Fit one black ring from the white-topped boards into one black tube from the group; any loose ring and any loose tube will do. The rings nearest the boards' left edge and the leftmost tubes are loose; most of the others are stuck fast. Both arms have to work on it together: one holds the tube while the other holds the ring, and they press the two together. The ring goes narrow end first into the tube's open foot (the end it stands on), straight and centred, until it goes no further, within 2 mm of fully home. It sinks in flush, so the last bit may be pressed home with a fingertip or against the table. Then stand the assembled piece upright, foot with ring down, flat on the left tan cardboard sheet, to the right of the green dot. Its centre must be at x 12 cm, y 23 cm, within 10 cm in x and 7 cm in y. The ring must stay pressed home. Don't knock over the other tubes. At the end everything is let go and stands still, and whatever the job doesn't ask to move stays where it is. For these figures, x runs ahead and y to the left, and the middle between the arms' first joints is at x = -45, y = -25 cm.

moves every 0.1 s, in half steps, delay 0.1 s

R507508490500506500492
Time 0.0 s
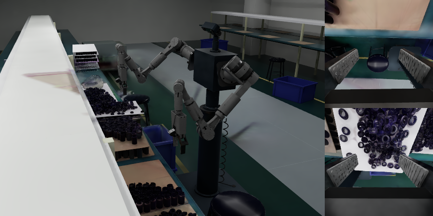C520 R432674801501600500465500594082e464650826 L522688609503600499465502594082e557666617

R509512479500512500493
R522524457499524497483
R532536437501534496488
R538542429501534496479
R540542428501536496489e543526447
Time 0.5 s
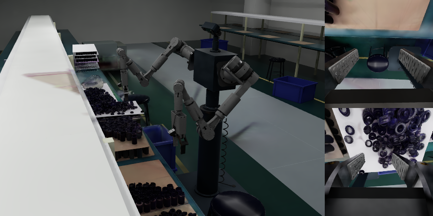C520 R439681790505600500486501599057e470654817 L522688609503600499465502594082e557666617

R539542430501536496489e543524449
R537542433501534496500
R528530451501524496500
R517516468499514497500
R503506485499508502500
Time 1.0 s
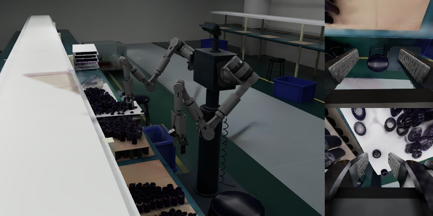C520 R448690773510599498515500599045e481660803 L522688609503600499465502594082e557666617

hold
R496500502
R493498503
R493498503
hold
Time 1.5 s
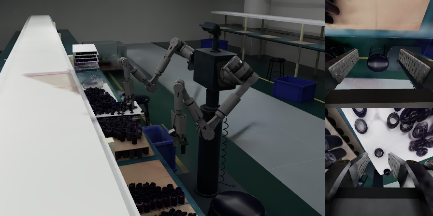C520 R449691772510599498517501599045e483661802 L522688609503600499465502594082e557666617

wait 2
R512502503
R524502507
R538506511501500498495
R551508514500498500495
R555508515500498500495e520526528
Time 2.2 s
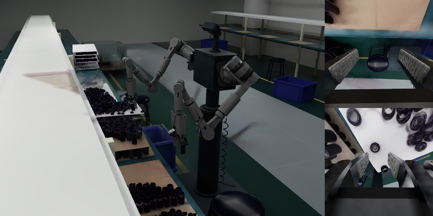C520 R456692775509600498517500598039e485663804 L522688609503600499465502594082e557666617

R531506508e507514522 Le505498489
R504502505 Le505498489
hold
hold
hold
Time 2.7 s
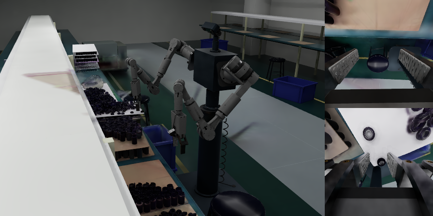C520 R461693776510599498517500599039e488666806 L522688609503600499465502594082e558666616

hold
R502500501500490500500
R506500502500480500500
R511502502500466500500
R513502502500454500500e480496534
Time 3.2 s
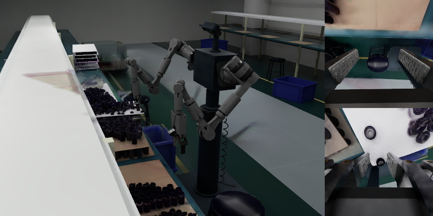C520 R461693776510600499506500600039e487666808 L522688609503600499465502594082e558666616

R512500503500452500500e476494537
R510500507502452501500 Le508496484
R508512503502470501500 Le508496481
R504522501500486500500
R503520502500494500495e498504525
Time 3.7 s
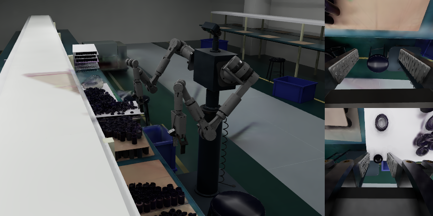C520 R464694776509600502468501595039e483665814 L521688609503600499465502594082e559665614

R502516501500498500495e495502526
R499508504500498500481
R501502503500500500485 Le506496487
R500500500502502501491 Le505498489
hold
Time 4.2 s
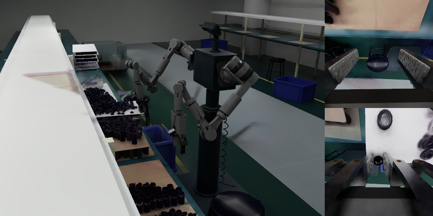C520 R464697776509600502465501594021e483666818 L522688609503600499465502594082e559665613

hold
hold
R500500500500500500507
hold
R500492500499506502500 L489498509501506503500
R500484500498512506500 L478494519503512507500
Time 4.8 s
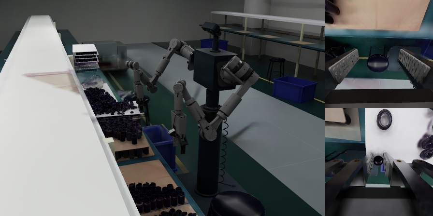C520 R464696776508600502467501594021e482665818 L521688609502600499465502594082e559665613

R498472499497524515500 L457490539504524512493
R497464501496534521500 L439486556505536518493
R496478499500534526500e404430597 L432482563506540521490e484488499
R489492509505532529500 L429482563506540521500e484486494
R491498521508536532500e342302604 L430482562504540519494
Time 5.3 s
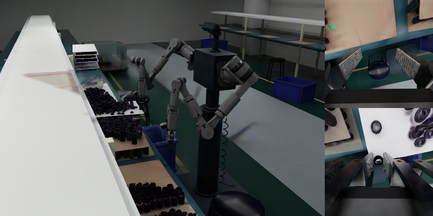C520 R463691775490599500495500600021e472655825 L505684624486599506499494600071e555663614

R495500530510542533500e379312545 L429482563506540521500
R490498534511544534500e428366489 L428484565506542521493
R487494520508538534500e478450450 L431486565506540521500
R491494506505530532500 L430492566507540519495
R499498502506528530500 L430502566507540519500
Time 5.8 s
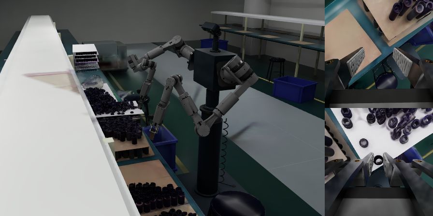C520 R461690780465592515531497595021e454630827 L486680640472594519536492593062e551661616

R499502504510518535500 L431508565506540521500
R498502503515506539500 L432514563506540521500
R498500503520502539500e527508419 L435516562507538519500
R497500505520498539500e530506422 L439516560506536516500
R495498504520496542500 L455510542504526512495
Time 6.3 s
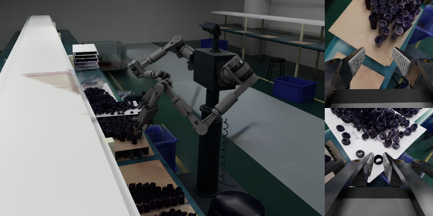C520 R459690782437571532544499590021e461636808 L467683658465586537570498572060e549660618

R495500504520498542500 L473506526502516508495
R497502505521498540500 L489502512501508503500
R496500507521500540500
R499512502519500537500
R502522501517498533500
